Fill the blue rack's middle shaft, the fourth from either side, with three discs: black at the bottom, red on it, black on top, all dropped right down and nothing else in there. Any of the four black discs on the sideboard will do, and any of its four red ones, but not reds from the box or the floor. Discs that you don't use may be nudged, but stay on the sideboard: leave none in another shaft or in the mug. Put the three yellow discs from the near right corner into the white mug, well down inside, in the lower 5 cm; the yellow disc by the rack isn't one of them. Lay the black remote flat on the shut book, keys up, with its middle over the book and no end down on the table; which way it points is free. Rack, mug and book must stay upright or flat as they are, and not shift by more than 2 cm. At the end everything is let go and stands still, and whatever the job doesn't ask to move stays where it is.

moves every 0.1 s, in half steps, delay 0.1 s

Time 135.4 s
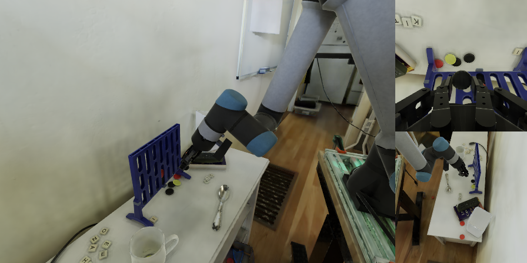C525 R488601391448582524458500409029

R475410476527500559490
R475410476527500559490
R477410477527500559490
R477410477527498559490
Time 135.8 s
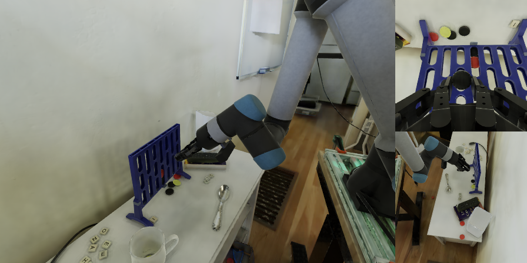C525 R485591389431565532458500409029

R478412475527498559490
R478412475526498561490
R478412475526500561490
R478412475528500562490
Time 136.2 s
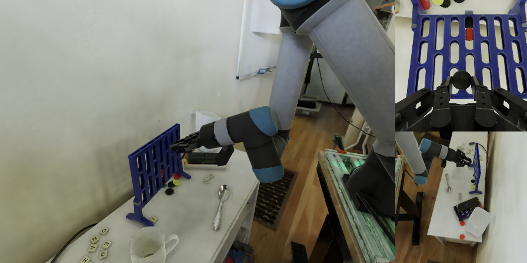C525 R482581386417542537459500409029

R473422482526500557490
R468430488524500551490
R469452496518500540490
R471468501512500527490
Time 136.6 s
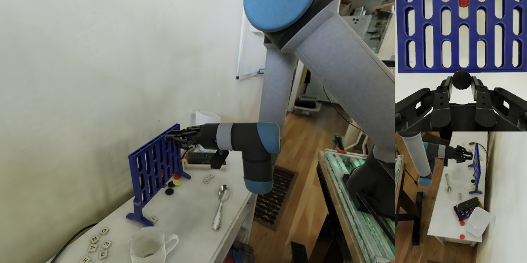C525 R478571384410517541459500409029

R476482505507500518490
R480492507506500511490
R482496507503500508490
R484498506504500506490
